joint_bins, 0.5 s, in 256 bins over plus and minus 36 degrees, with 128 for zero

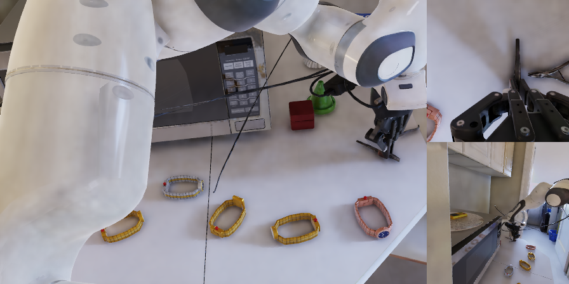R joints -1 55 -31 -91 36 135 81, 606 -311 14, 0 0 -100, 80 -60 0, 10. Camera -101 -184 691, 71 23 -66, 17 -97 -15

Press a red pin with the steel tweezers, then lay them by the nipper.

128 127 128 127 128 128 128 68
